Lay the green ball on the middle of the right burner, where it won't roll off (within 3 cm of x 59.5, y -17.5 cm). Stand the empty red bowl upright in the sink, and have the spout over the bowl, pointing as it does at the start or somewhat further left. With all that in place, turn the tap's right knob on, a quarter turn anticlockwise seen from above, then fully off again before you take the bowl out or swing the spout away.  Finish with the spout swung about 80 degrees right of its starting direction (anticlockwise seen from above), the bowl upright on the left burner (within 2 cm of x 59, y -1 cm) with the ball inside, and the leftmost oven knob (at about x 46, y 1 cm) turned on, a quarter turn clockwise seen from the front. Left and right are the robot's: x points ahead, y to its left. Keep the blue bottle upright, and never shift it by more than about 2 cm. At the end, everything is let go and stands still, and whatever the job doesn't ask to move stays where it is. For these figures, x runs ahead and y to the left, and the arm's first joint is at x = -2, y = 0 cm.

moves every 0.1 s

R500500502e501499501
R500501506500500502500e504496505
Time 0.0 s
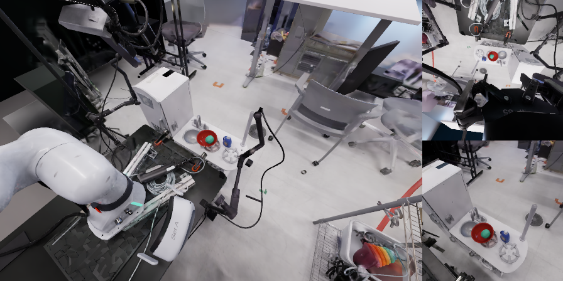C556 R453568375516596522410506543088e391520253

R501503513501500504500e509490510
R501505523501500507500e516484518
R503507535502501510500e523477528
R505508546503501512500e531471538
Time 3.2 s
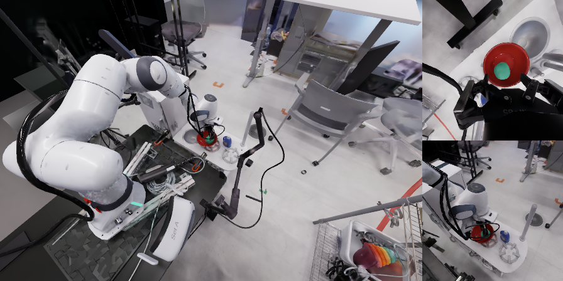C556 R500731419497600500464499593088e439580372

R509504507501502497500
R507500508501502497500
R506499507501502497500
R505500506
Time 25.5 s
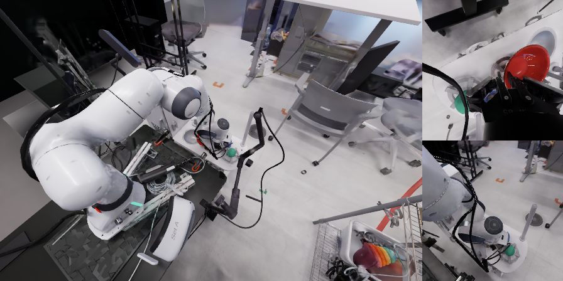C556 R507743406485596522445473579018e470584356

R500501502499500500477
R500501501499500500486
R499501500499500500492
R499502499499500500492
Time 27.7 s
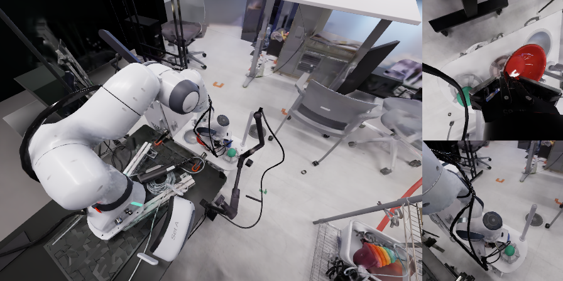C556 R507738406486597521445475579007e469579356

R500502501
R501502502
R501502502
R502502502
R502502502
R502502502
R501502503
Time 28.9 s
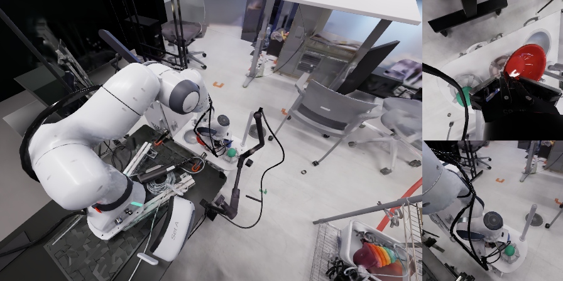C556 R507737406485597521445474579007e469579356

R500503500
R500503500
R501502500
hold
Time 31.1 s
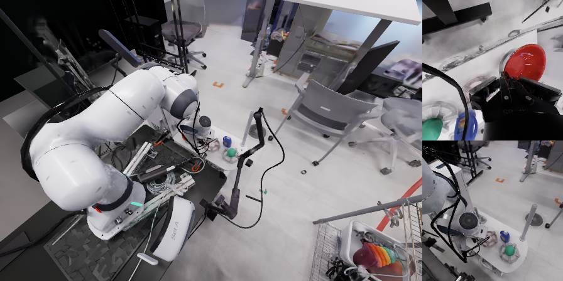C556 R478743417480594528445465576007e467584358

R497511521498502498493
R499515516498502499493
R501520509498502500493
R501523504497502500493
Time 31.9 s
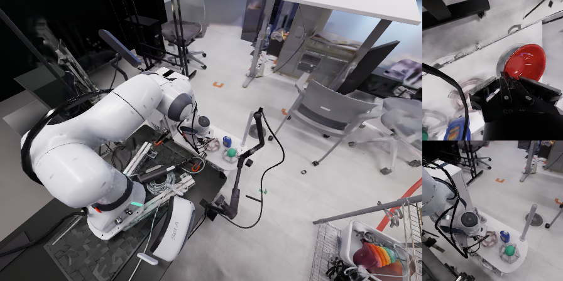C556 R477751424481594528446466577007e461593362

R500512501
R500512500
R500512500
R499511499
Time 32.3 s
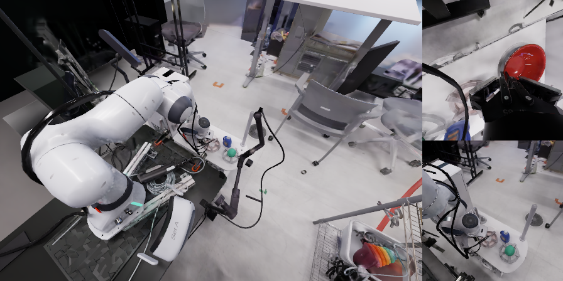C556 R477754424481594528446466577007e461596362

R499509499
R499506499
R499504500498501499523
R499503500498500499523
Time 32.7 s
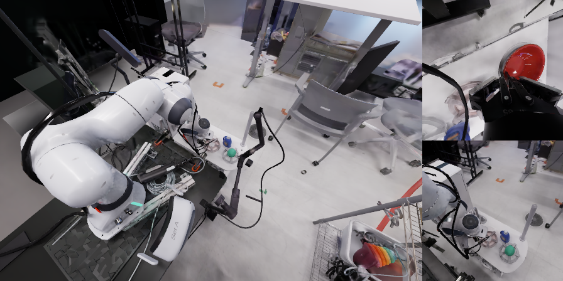C556 R477755424481594528446466577013e460597362

R499502499498500499521
R499503498498501499513
R499502498
R500502498
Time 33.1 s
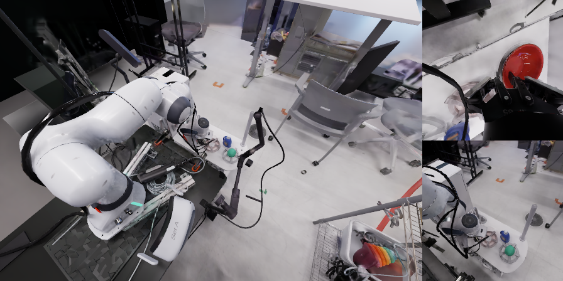C556 R477756424482595527446467577030e459597362

hold
hold
hold
hold
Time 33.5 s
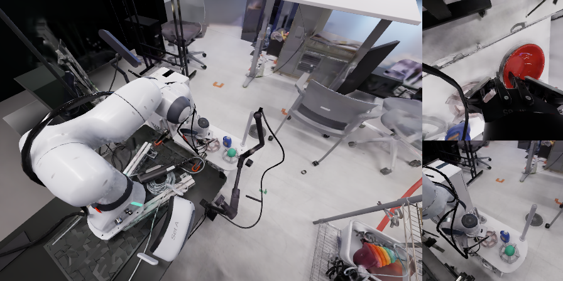C556 R477756424482595527446468578030e459597363

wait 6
R503484497
R506469494500501501500
R511461498500507501500
R513455501500512502500
R513456507500518502500
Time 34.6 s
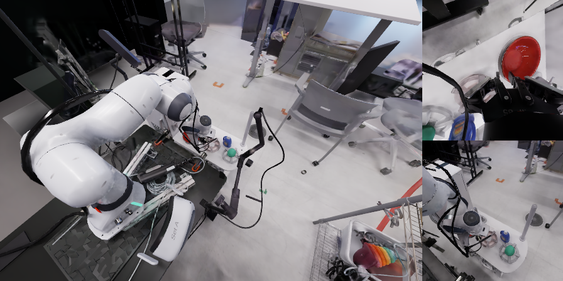C556 R482749425484594529452467581030e461592362

R513460511500522502500
R512466515500525502500
R513471517500526502500
R513476522500526501494
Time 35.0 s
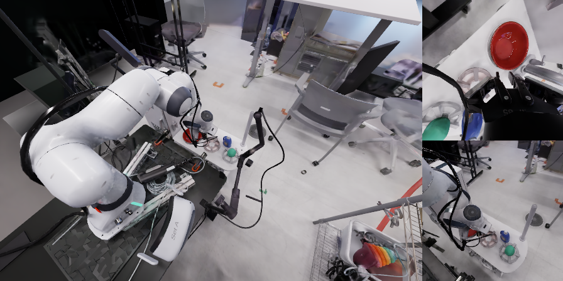C556 R487741431488593533474465590029e461587362

R515480527501526500494
R515485531502525499495
R514490532502523499500
R513495529502520499500
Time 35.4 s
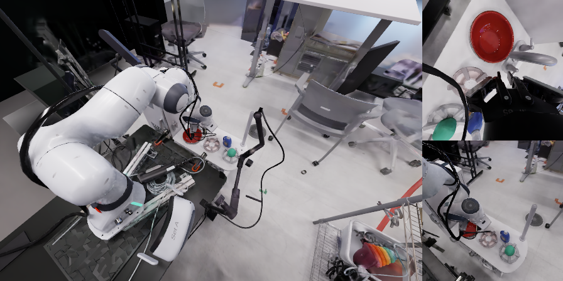C556 R491736440495593537496462593024e457587365

R509500519501513498500
R508503516501511498500
R508503513501510498500
R509502514501510498500
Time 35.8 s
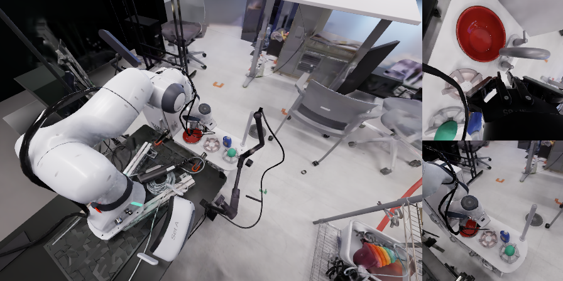C556 R493736445498592539506462592023e454590366

R508502513501509498500
R506501513501508498500
R505501512501507498500
R505501511502507498500
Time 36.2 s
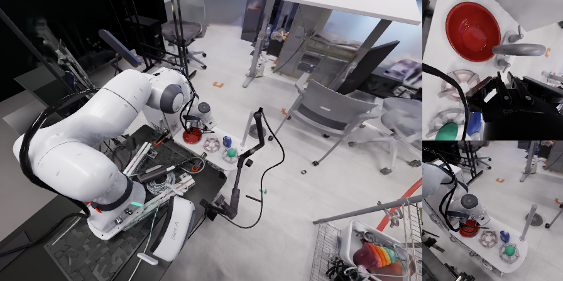C556 R495736448501592539512461591023e451593367

R505501511502507498500
R505501508501506498500
R504501505501504498500
R503501503500503498500
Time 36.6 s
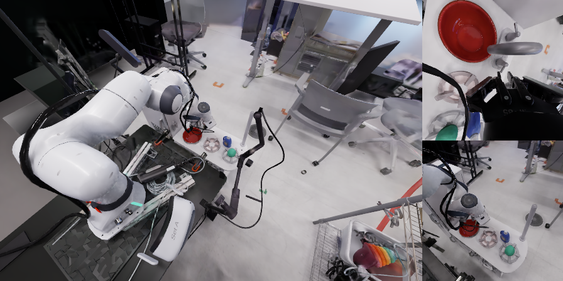C556 R495737450503592540515460590023e450595367

R502500502500502498500
R502500502
hold
hold
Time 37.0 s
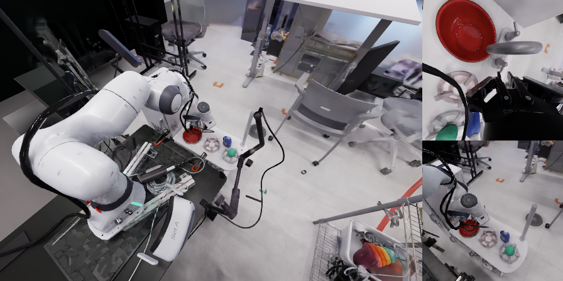C556 R496737450504591540515460590023e449595368

hold
hold
hold
hold
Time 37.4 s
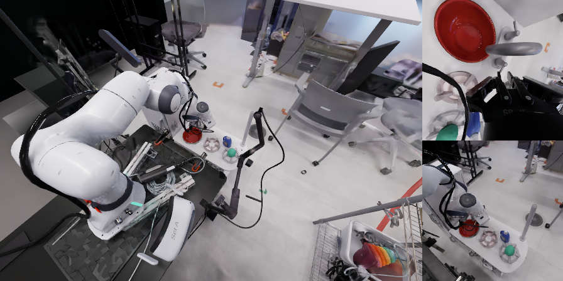C556 R496737451505591540516460590023e448596368

hold
hold
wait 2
R500507503
R501515506
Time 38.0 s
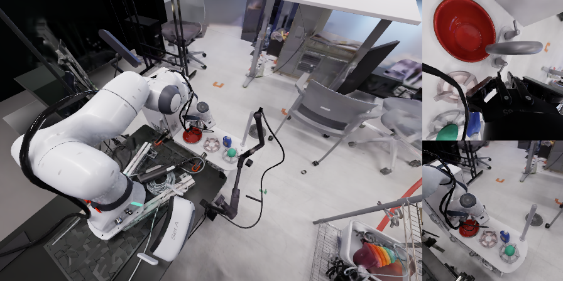C556 R496737451505591540516459590023e448597368

R502522509
R501528512
R502523515500495499500
R504517518500492498500
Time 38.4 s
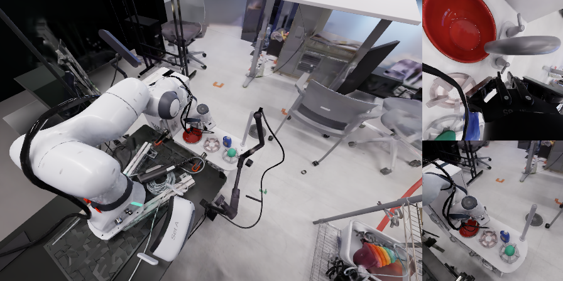C556 R497743453507591540515459590023e446604367

R504510520499488497500
R504505521499485496500
R502503517499488497500
R500502515499487497500
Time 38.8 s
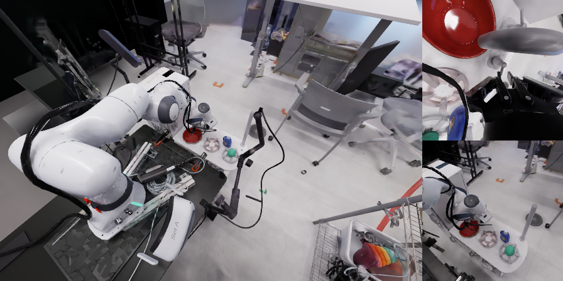C556 R499744458507591541503459591024e444611366

R499503513499487497500
R499503512498486497500
R499503509498487497500
R498502508498487497500
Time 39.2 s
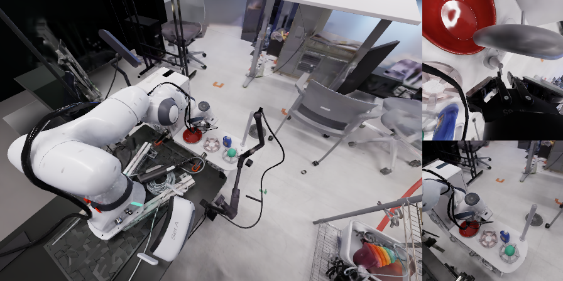C556 R499744461507591541493460591024e443614365

R496502508498486496500
R496501507498486496500
R497501505498488498500
R498502502499491499500
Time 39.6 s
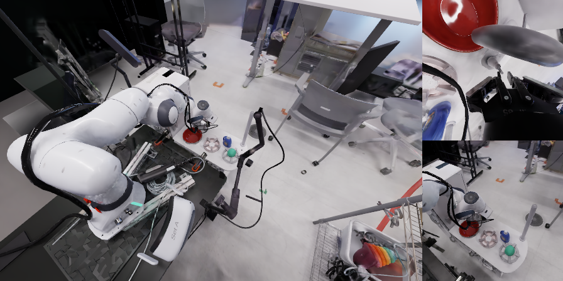C556 R498743464507591541484460590024e443616365

R499502500499494500500
R500503499498495501500
R500503498498495501500
R500503498498495501500
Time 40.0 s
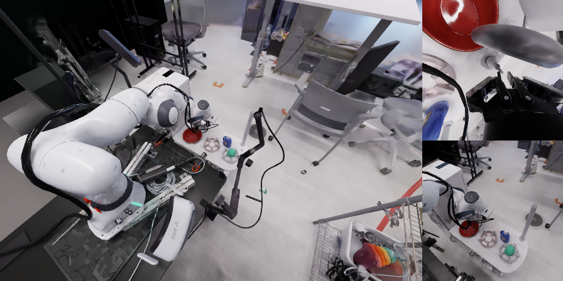C556 R498744464506591541481461590024e443616365

R500502498499497501500
R501502498
R502501498
hold
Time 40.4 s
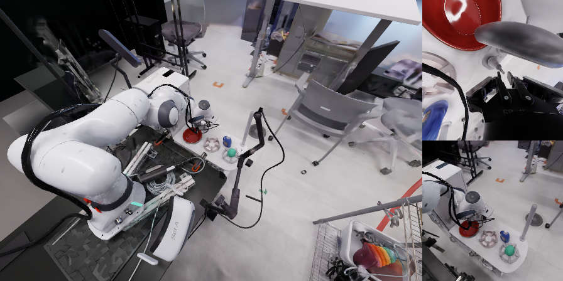C556 R498744463505591540480462590024e443616364

hold
hold
R498499501
R498500501
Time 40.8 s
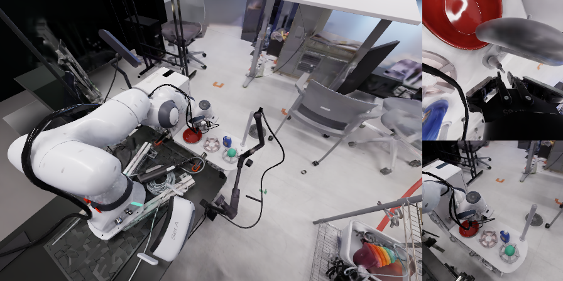C556 R498744463505591540480462590024e444616364

hold
hold
hold
hold
R501499500500500499524
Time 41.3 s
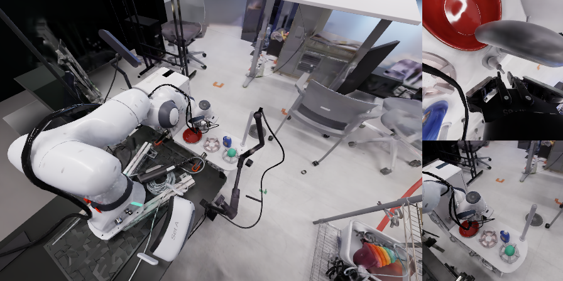C556 R498744464505591540480461590025e444616364

R500499500500500499524
R500499500500500499521
R500499500500500500513
hold
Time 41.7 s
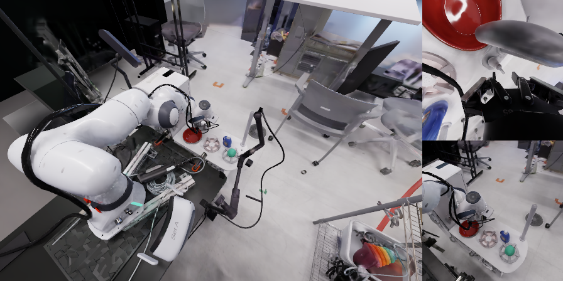C556 R498744464505591540480461590048e444616364

hold
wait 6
R500502496
R499505493
R499507489
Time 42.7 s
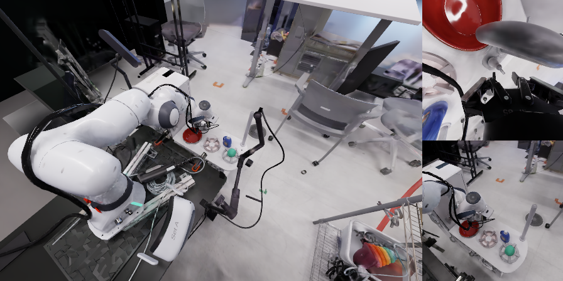C556 R497745463504591541479461590048e444616364

R498509486
R498510484
R499510484
R501508483500504501500
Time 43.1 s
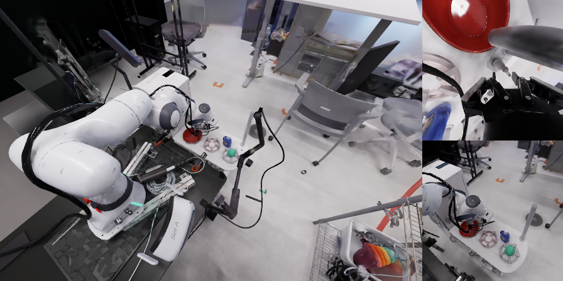C556 R497747460504591541479461590048e445617364

R504506482500507502500
R505504481500510504500
R505504479499511505500
R503502482499509505500
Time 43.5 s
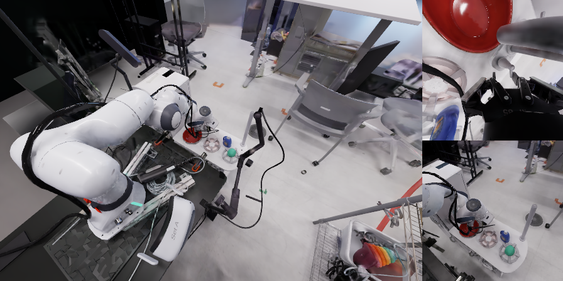C556 R499749456505591541487460591048e446616363

R501501483499509504500
R499500484499509504500
R498500485499508503500
R497499485499507503500e508484502
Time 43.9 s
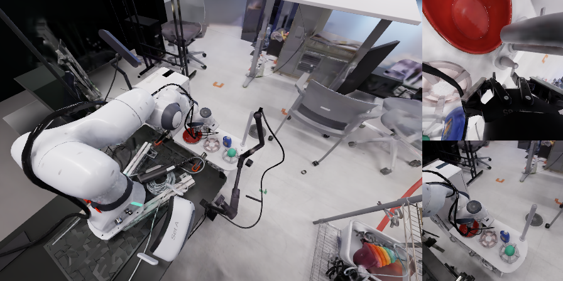C556 R500749454505591542494459591048e447614364

R496499484499506503500e509483502
R496500485499505503500
R497500486498503502500
R497500489498502501500
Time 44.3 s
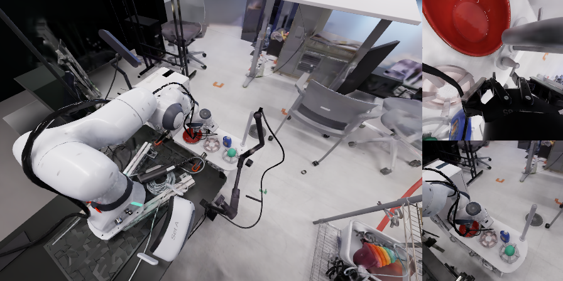C556 R499749452505591542499458591048e449612364

R498500490
R498500491
R498500491
R499500493
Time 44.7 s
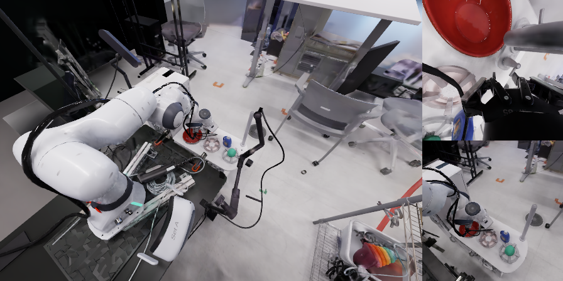C556 R499749451505591541500459591048e449611364

R499500495
R500500497
R500500498
hold
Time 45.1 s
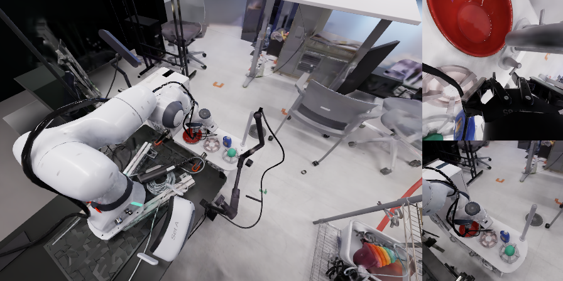C556 R499749450505591541500459591048e450610364

hold
hold
hold
hold
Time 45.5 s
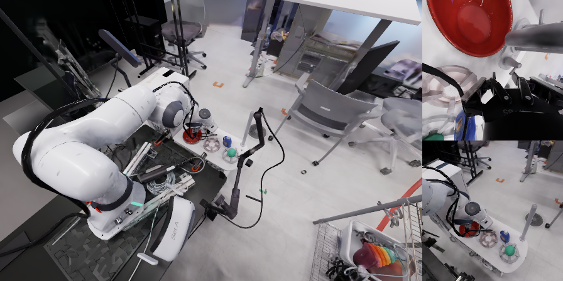C556 R499749450505591541500459591048e450610364

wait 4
R499492497
R498482495
R496465486499499501500
R493450479
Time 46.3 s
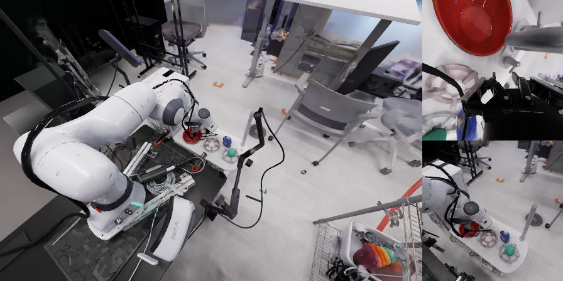C556 R499746448506591540500459591048e452604365

R483445470499493504500
R474443465499489506500
R465451465498485507500
R461460466497483506500
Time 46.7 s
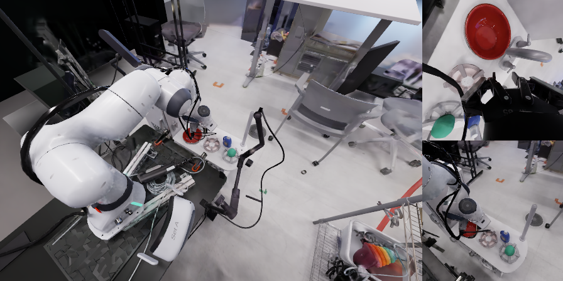C556 R492733440498592540492460591048e461586362

R464470472497485505500
R459479485498485504460
R456485498498485504460
R458489506499485503460
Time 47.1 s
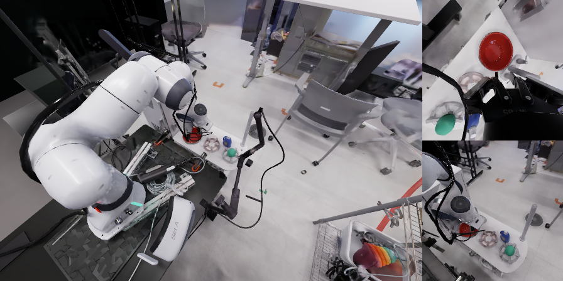C556 R479729434489593536479462590031e462576361

R465491516499487502464
R474493522499489501474
R482494525499492501483
R493495521499496501492
